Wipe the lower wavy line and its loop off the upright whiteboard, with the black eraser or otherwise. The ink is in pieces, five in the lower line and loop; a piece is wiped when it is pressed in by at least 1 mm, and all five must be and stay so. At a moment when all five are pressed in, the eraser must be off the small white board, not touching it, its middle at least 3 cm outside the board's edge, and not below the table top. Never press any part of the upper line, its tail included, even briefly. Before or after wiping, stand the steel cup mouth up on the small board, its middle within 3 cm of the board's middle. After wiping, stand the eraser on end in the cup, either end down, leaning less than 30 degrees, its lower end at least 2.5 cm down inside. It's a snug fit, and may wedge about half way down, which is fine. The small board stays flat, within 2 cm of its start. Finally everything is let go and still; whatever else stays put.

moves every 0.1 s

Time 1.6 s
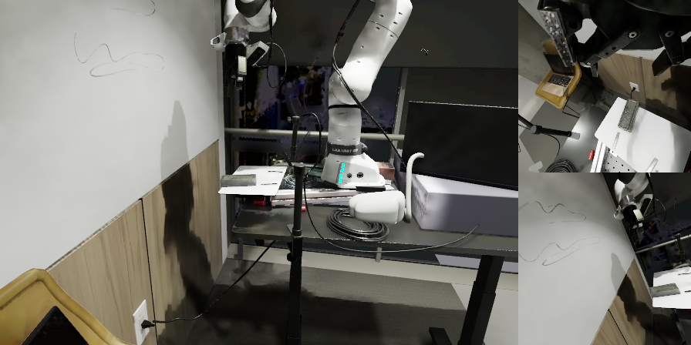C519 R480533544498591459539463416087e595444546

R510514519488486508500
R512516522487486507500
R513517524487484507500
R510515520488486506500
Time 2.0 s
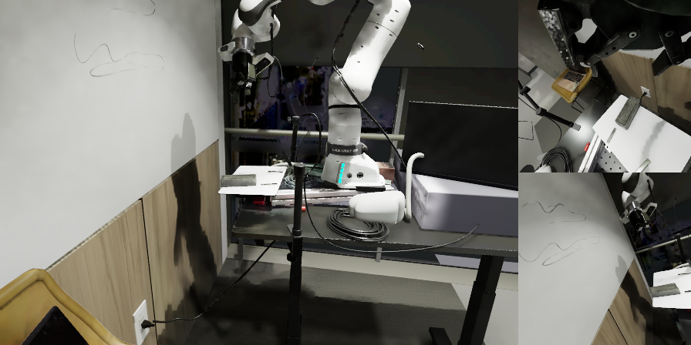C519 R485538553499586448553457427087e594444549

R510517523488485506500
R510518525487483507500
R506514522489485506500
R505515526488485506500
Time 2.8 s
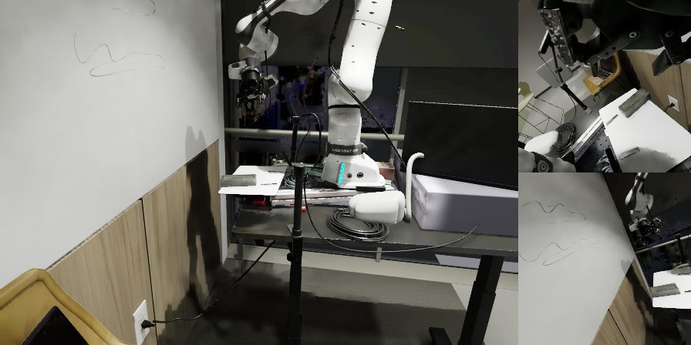C519 R495550567507572431576452457087e576442555

R501515528490486505500
R503519532489485505500
R505521534488482506500
R503517529490485505500
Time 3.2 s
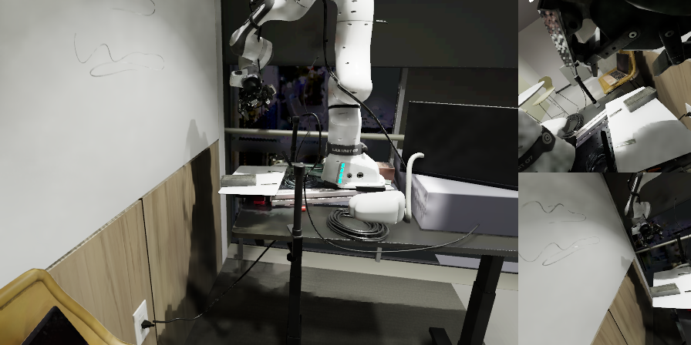C519 R499555575514565425584453475087e559444556

R504521533489485505500
R506523535487483506500
R503517529489487505500
R504521532487485505500
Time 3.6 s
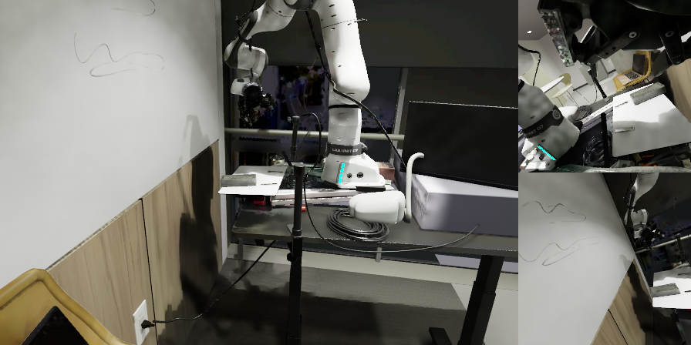C519 R503561583522558421589455492087e542450559

R505524533485483507500
R502518526488486506500
R505522529487485506500
R508523531486482506500
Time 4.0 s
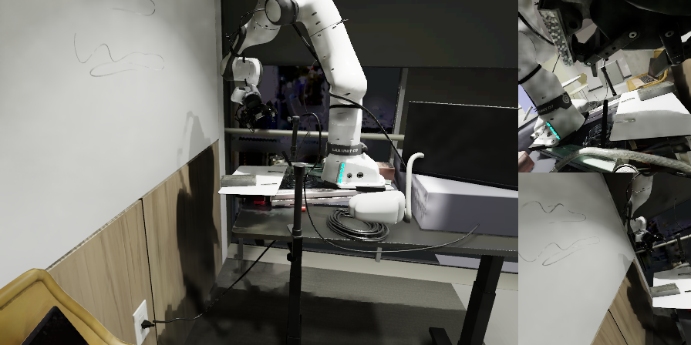C519 R506568589530550419592461510087e529460565

R510526534484479507500e469545542
R513529536483477507500e479546550
R512532534482477508500
R512532531481478509500
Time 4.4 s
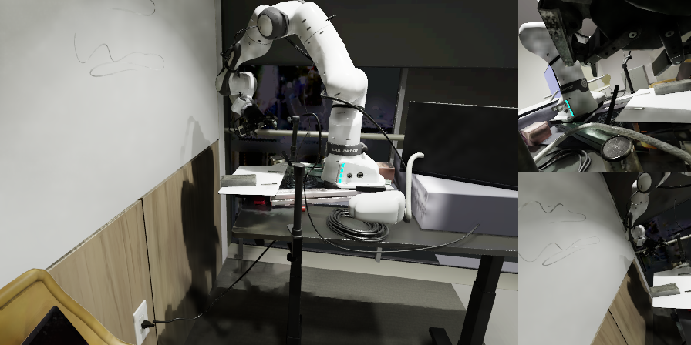C519 R511578597546541421589470536087e525470578

R510531529481479509500
R508528527482481509500
R504521523486486508500
R501518519487488507500
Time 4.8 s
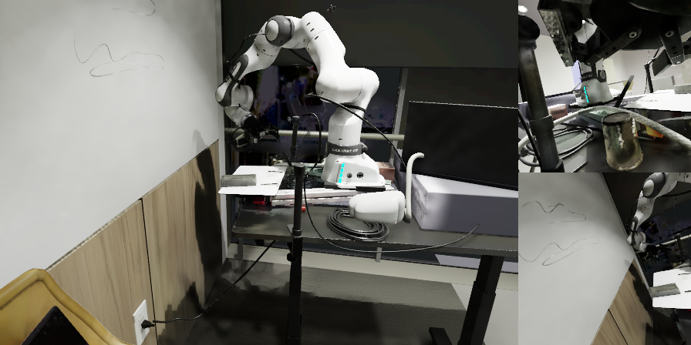C519 R515587602557533425582483555087e532480596

R501516516489489506500
R500514515490489505500
R500512513491491504500
R499509512493493504500
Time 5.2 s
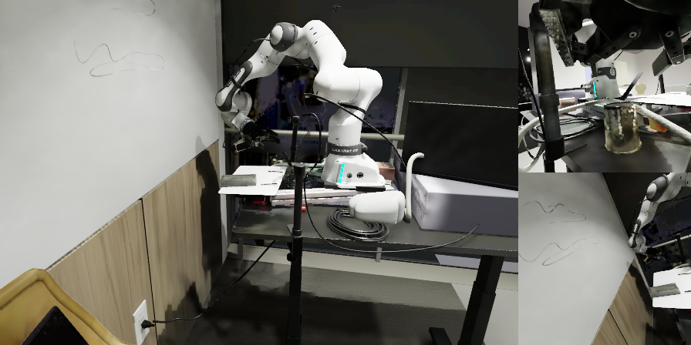C519 R516592604563529428576491564087e536488604

R500508512493494503500e514526521
R500506512494494503500e514525520
R500506511494495503500
R500507511495496503500
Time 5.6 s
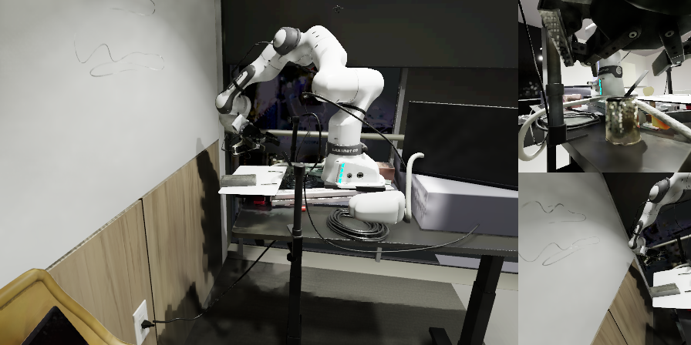C519 R516594606567528431573496569087e539493608

R500505509496497502500
R499502508496497501500e510519512
R499499507497498501500e509515510
R498499506
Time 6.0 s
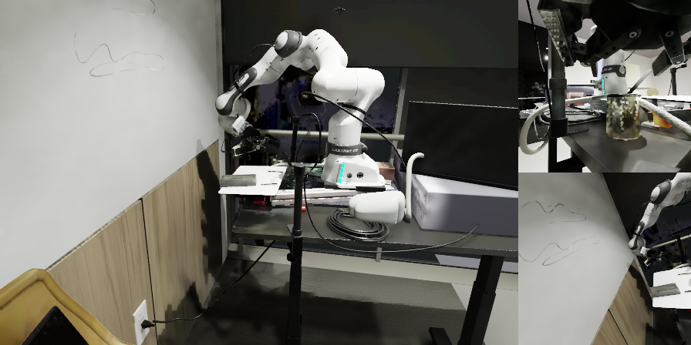C519 R517596606568527432571499571087e541496611

R498499506
R499498506
R498498505
R498499503
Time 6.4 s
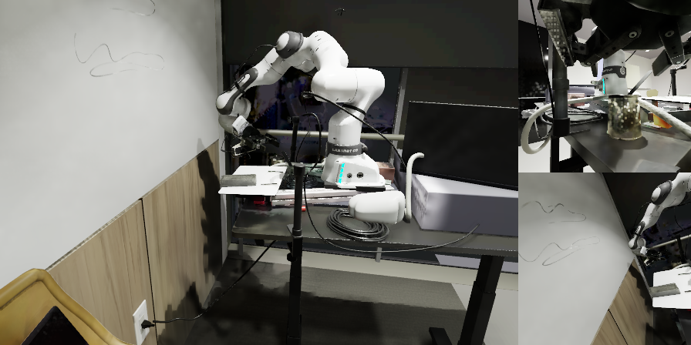C519 R516595608568527432571500571087e542498612

hold
hold
hold
hold
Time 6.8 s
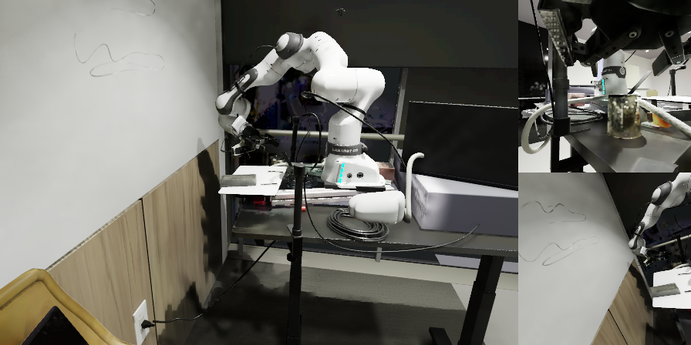C519 R516595608568526432571500571087e542499612

hold
hold
R503514497500500500484
R505529495500500500484
R504529495500500500486e509522511
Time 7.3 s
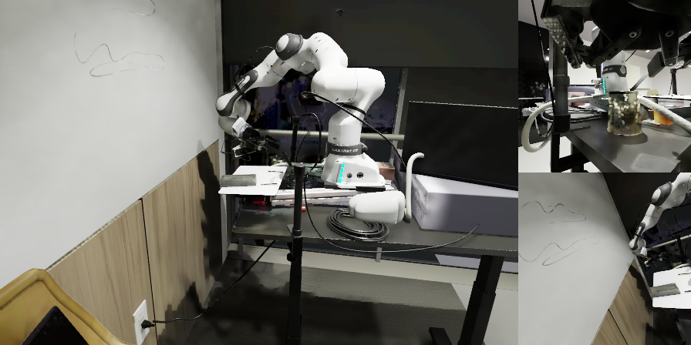C519 R517598608569526432570499571074e542500613

R506538492500501500495e513529513
R505540491
R504538492
R505533490e517525512
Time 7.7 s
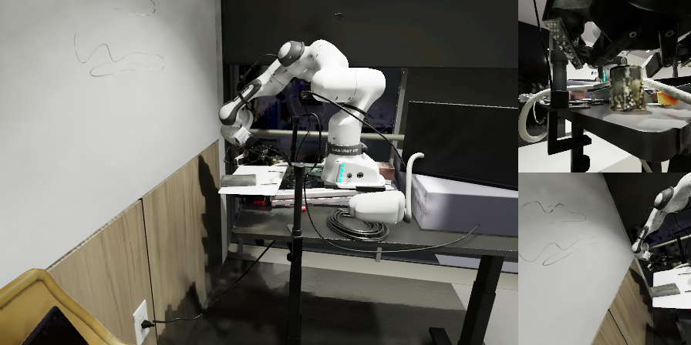C519 R520608605569524432570499571071e545508616

R505526489e520521511
R504520489
R505517489
R505512490e519510507
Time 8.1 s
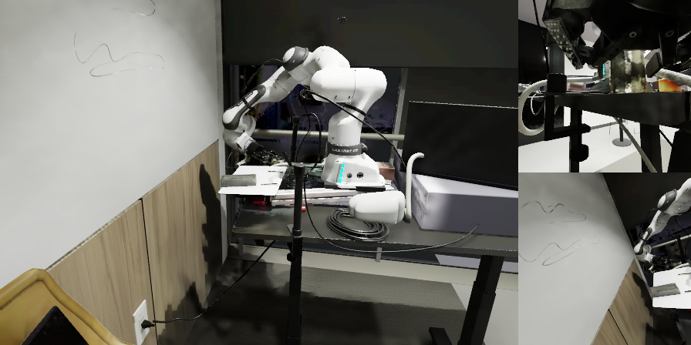C519 R521613604569524431571499570071e549514618

R505510490e520509507
R505508488
R507507487
R508506487
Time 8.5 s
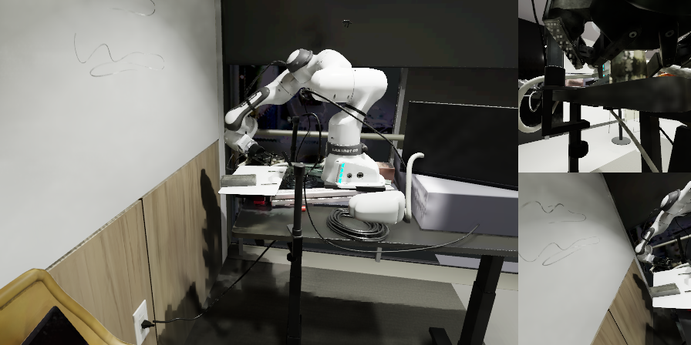C519 R523615602568525431571499570071e554517620

R508506487e519506505
R506506488e519507505
R504505489
R504503490
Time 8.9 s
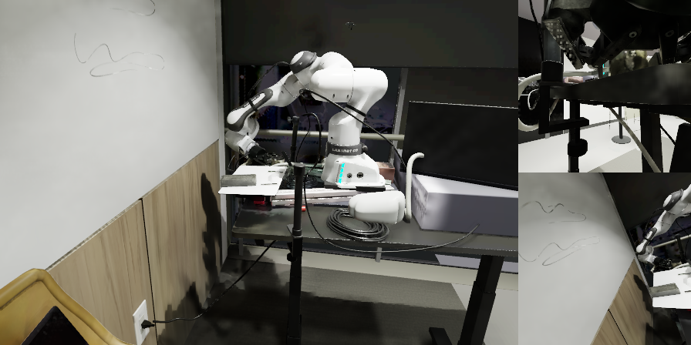C519 R524617601568526431572499570071e557519621

R504501492
R503500492
R503499493
R502500494
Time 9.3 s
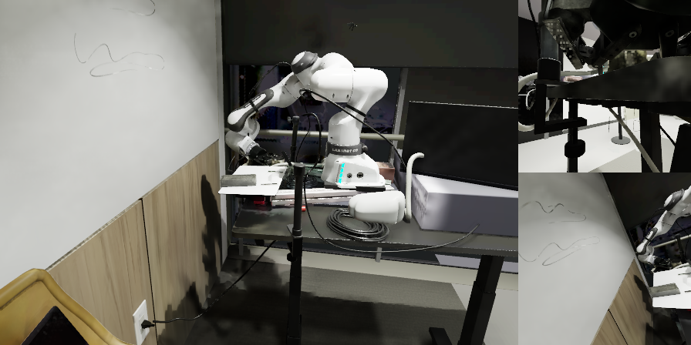C519 R524617600568525431571499570071e558520621

R502500496
R502501498
hold
R500501501501500501460
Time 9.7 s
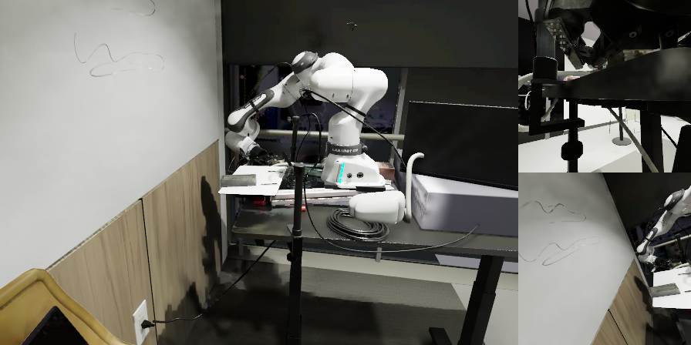C519 R525617599568525431571500571070e558519621

R500500502501500501460
R500500502501500501460
R500499501501500501460
R500499501501499500460
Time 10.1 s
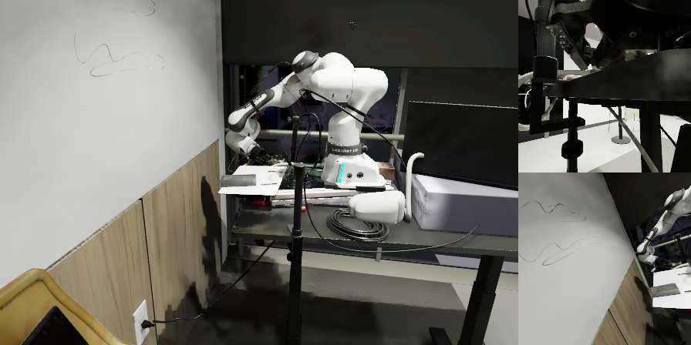C519 R524617599568526431571500570062e559519621

R500499501500499500460
hold
hold
hold
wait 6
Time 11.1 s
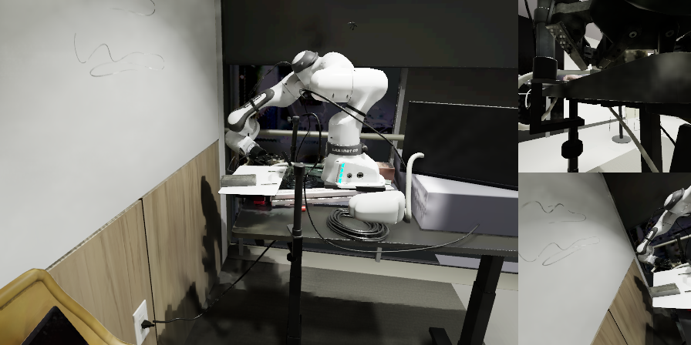C519 R524617599568526432571500571062e558519621

R501499502
R501499502
R501499502
hold
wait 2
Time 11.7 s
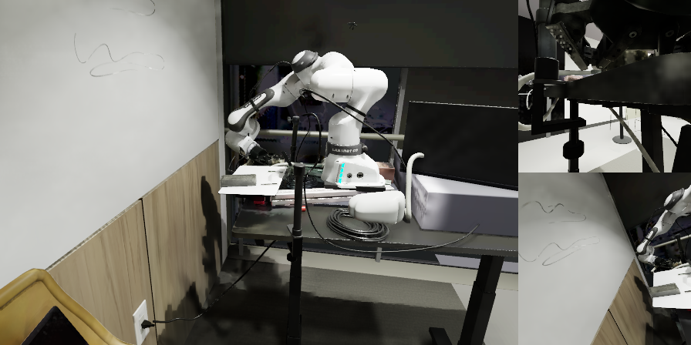C519 R525617599569526432570500571062e558518621

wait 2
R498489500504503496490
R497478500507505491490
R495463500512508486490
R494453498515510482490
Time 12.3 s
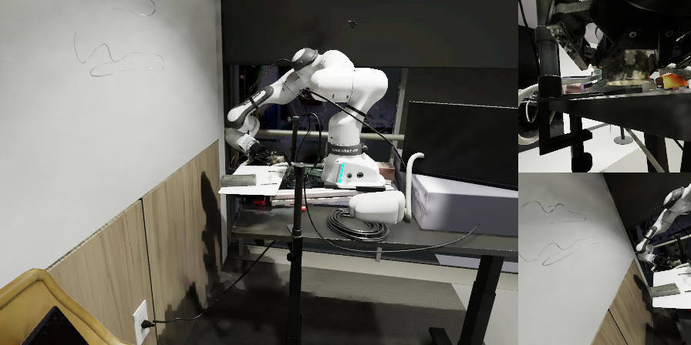C519 R524611600568525431573489568062e558515621

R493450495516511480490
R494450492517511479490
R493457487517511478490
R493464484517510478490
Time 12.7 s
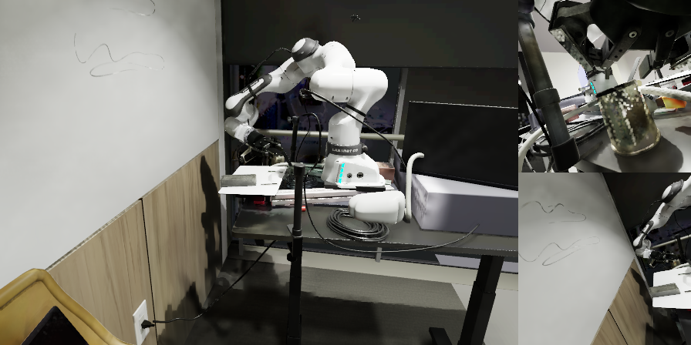C519 R521597600566523428574465557047e557506619

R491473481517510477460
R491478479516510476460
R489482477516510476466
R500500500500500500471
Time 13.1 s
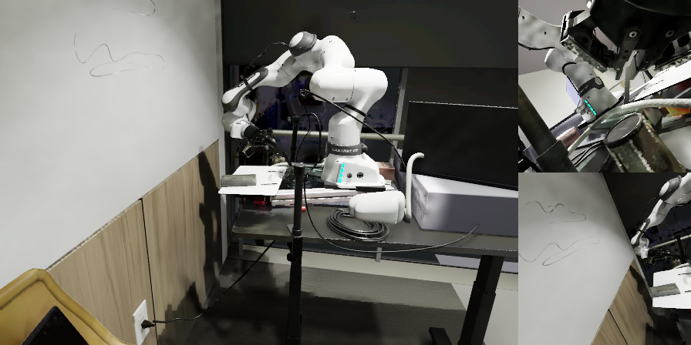C519 R517590597565520427569443545014e554500617

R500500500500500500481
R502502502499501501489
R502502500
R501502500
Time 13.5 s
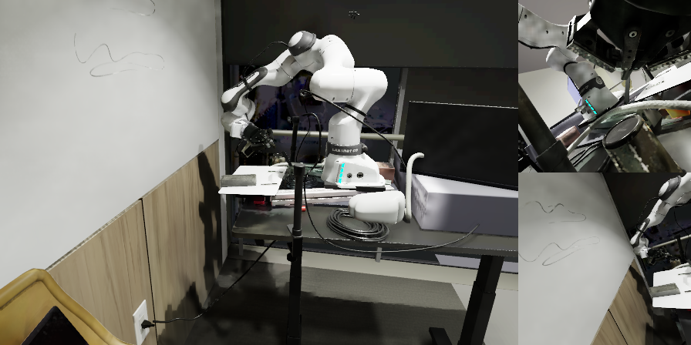C519 R517590597565521427569445546000e554499617

R501502500
hold
R501502503498498500540
R500503506495495502540
R499505512491489506540
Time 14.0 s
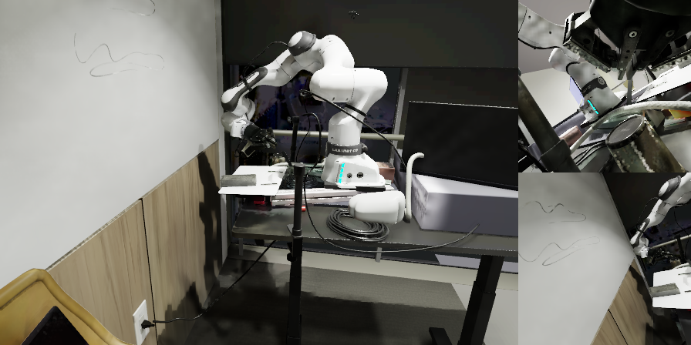C519 R518589598567520428569446549015e553500617

R497509516487485509540
R494511518485482510540
R492513518484481511540
R492514518483481511540
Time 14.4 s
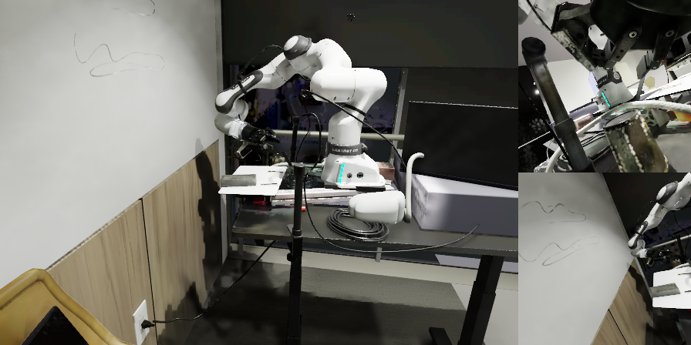C519 R519590604577518439562460568049e548505616

R492513518482481511540
R493513519482482511534
R493512518484484510526
R493511513487488508517
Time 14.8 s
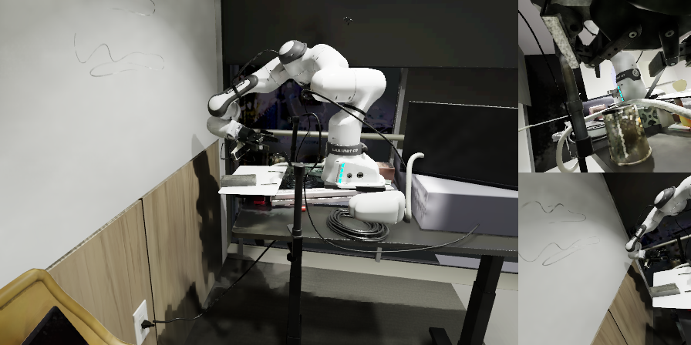C519 R518591609586517452551478583083e543509615

R494510511489490507509
R495510510490491507500
R496510510490491507500e503526505
R496510507492493505500e506529506
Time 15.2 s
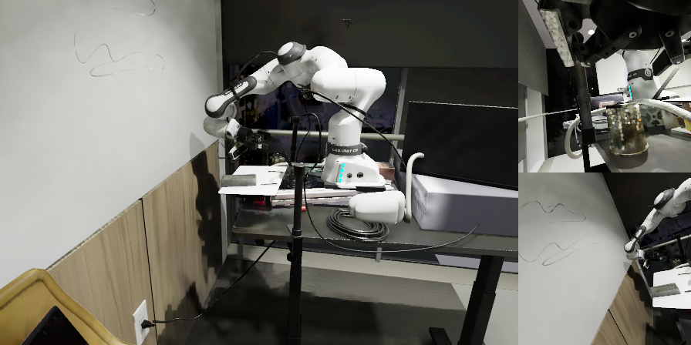C519 R517592613590519461542488590087e541512615

R496510505492494505500
R497512504492496505500
R498512504493497504500
R498510503494497504500e509527506
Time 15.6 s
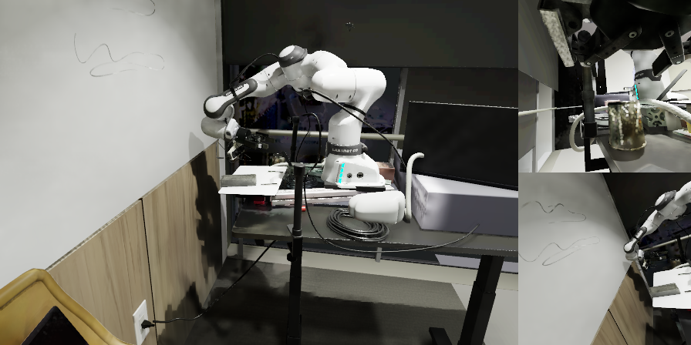C519 R516593614592519466536494593087e542515616

R498508501495498503500e509525506
R497509499496500503500
R498510498497502502500
R498509499498502502500
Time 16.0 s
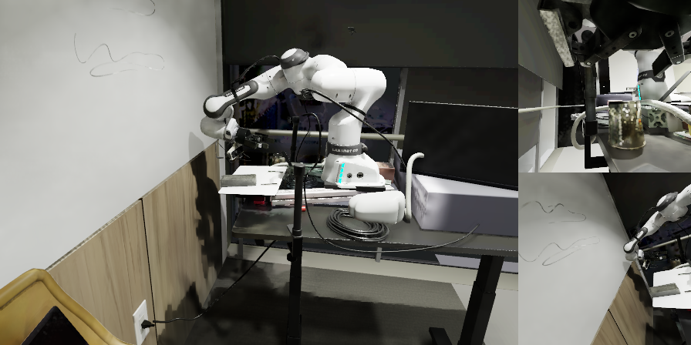C519 R516593615592519467534497594087e543519616

R498508499
R498506498
R499504498
R500502499
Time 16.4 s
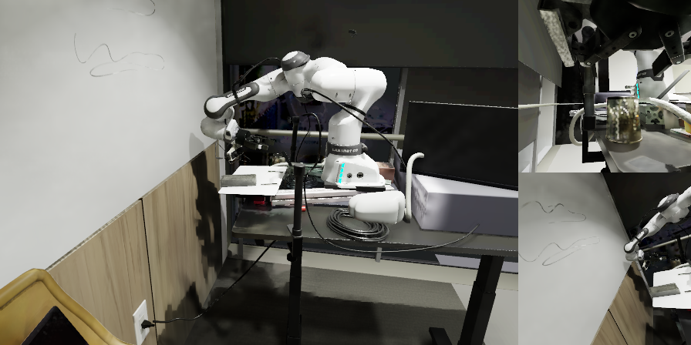C519 R516595615592520465535500594087e544521617

hold
hold
hold
hold
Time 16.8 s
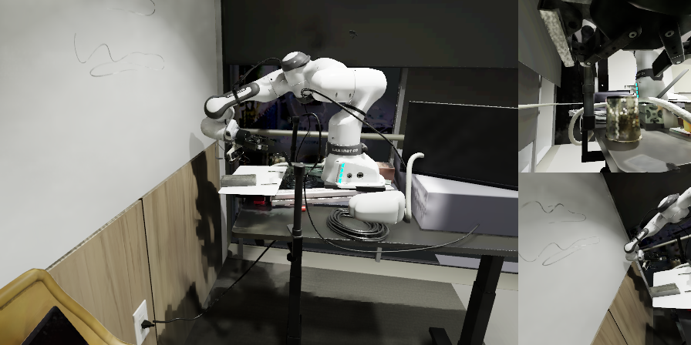C519 R516595614592520465536499593087e544522617

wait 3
R504514499
R507529498
R507528498
R510537496
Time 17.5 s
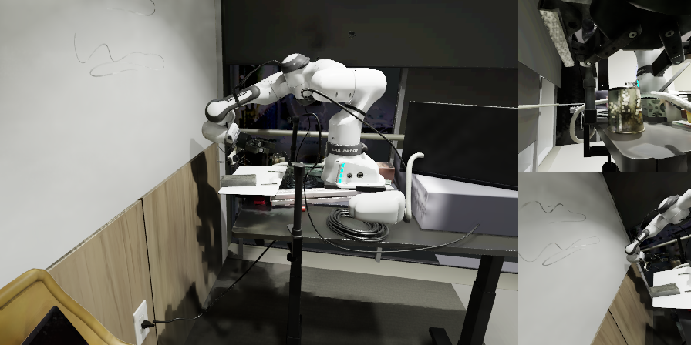C519 R518600614592519466535498594087e544524617

R510539496
R509537497
R512532496
R513526495
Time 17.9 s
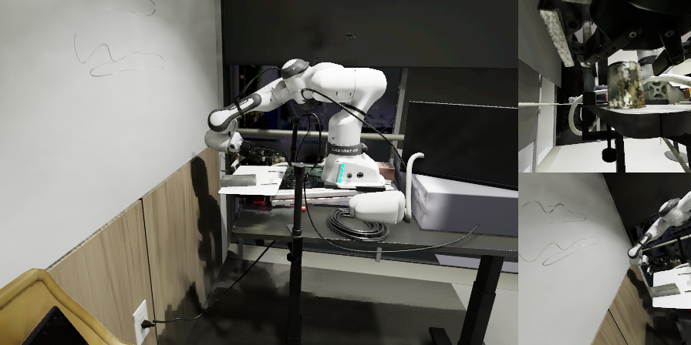C519 R521609613592518466535497594087e545529617

R513521496
R513517496
R511513496
R510510496
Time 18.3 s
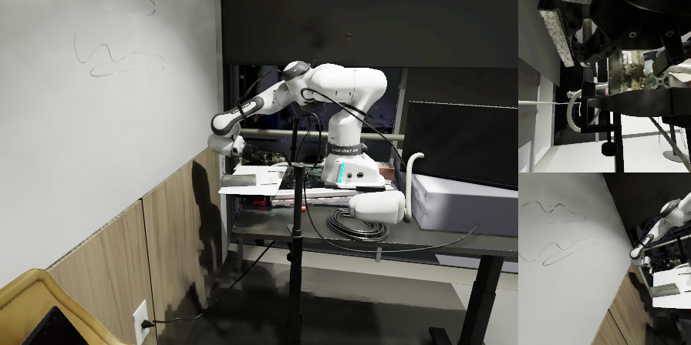C519 R524612612592518465536498593087e547530618

R510510495
R511510495
R512510495
R512510494
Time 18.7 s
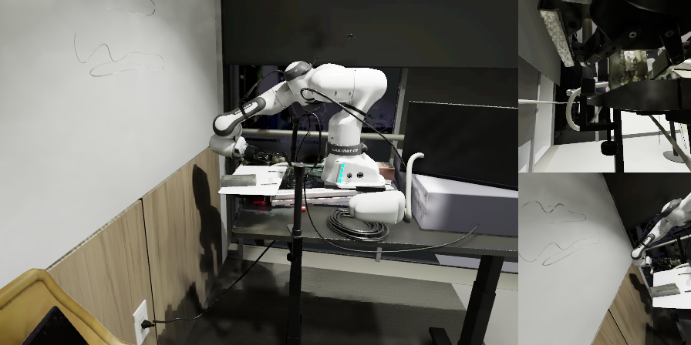C519 R526613612592518465536499593087e549530618

R510509495
R508507496
R505506497
R504506497
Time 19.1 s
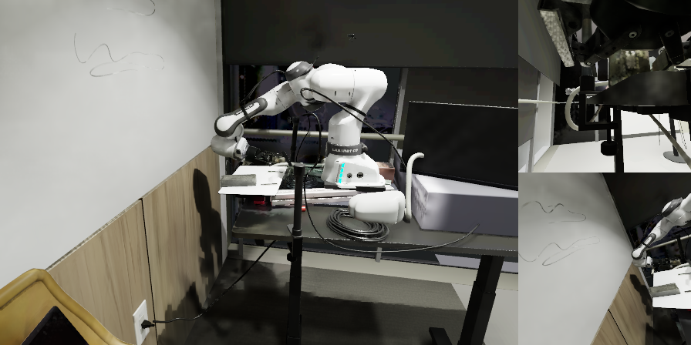C519 R527614611592518465536499593087e550531619

R503506498
R503506498
R504504499
R504501500
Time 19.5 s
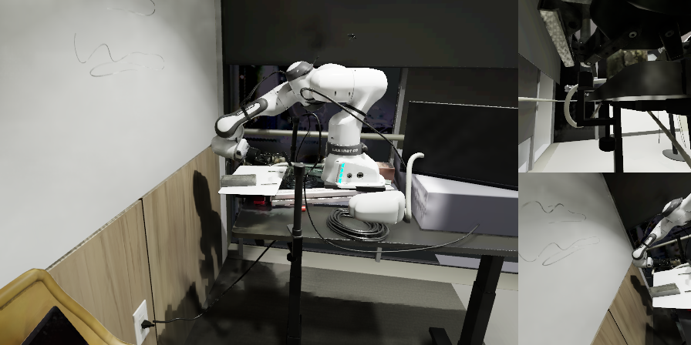C519 R527616610592520465536499593087e551531619

R503499501
R501498502
R500497502501499500460
R499498502501499500460
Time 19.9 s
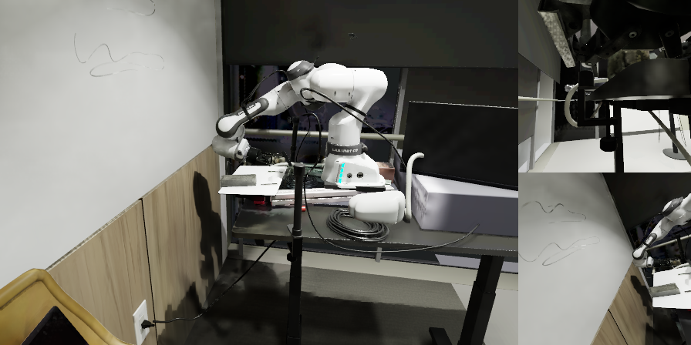C519 R528616610592520465536499593081e551530619

R499499501500499500460
R499500500500500500460
R499500500500500500460
R499501500500500500460
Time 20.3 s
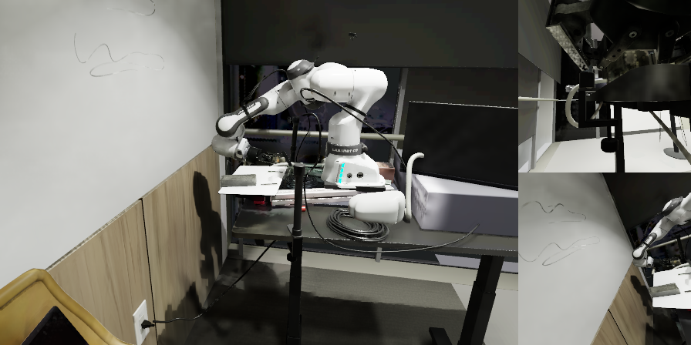C519 R528615611592521466535498594060e551529619

R499501500500500500460
R499501500500500500460
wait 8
R498485500505503498490
R497470500510505495490
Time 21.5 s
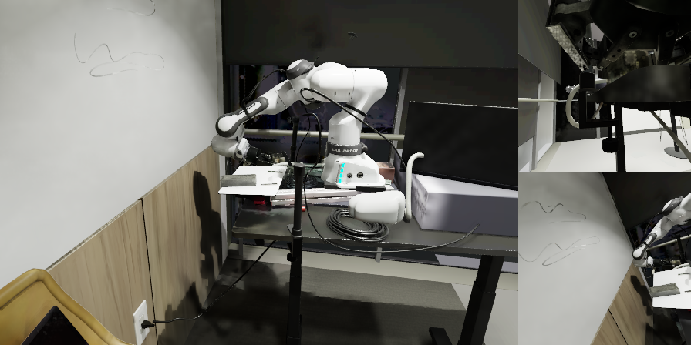C519 R528615611592521466536496593060e551528619

R496450499516508492490
R495432499519510490490
R495424497521510488490
R497424496522510487490e506447498
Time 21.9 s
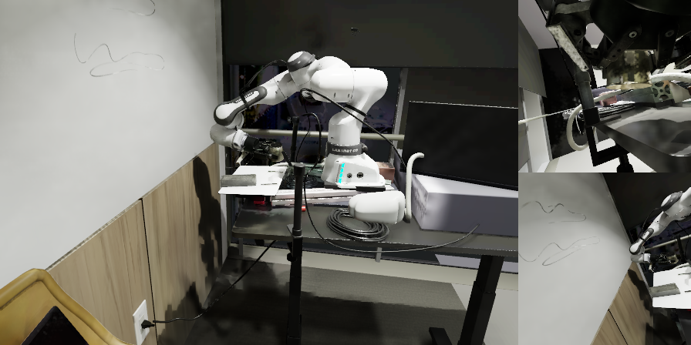C519 R524601611590520460544475586060e551519619

R498433492522510485490e502452496
R498442489521510484490
R497453485521509483490
R495461483521509482490
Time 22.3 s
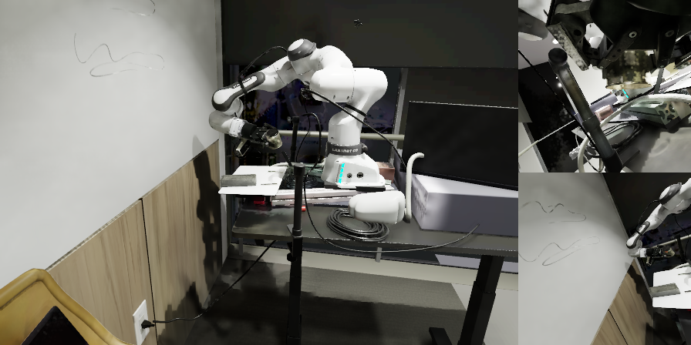C519 R521586608587519455548450572060e550508618

R492467480521509481490
R489470479521509481490
R487474479521509482490
R485477479521509482490
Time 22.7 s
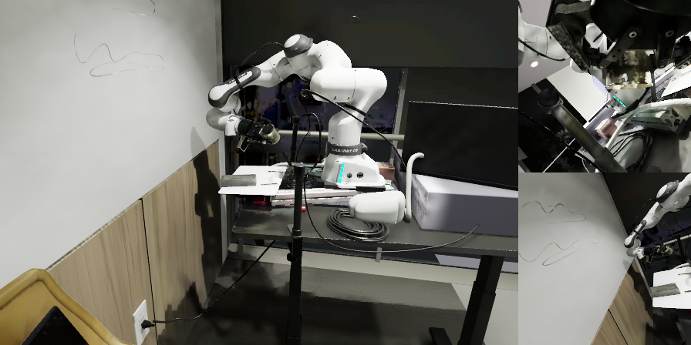C519 R517580602586514450544428554060e547504616

R484479479521509482490
R484481478521510482490
R483483478521510482490
R482484478521510482490
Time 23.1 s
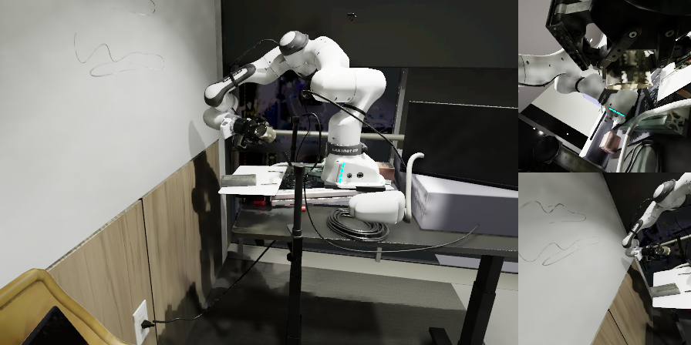C519 R512577596583512445535412533060e542500613

R483486477520510482490
R484486477520509481490
R485487476520509481490
R487488476520509480490
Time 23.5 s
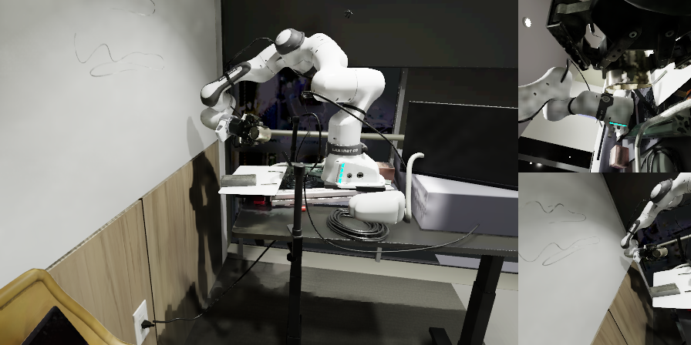C519 R506576589579511439521403510060e538497610

R489488475519509480490
R492489474519509480490e490482486
R494490473519508479490e491481486
R496490472519508478490
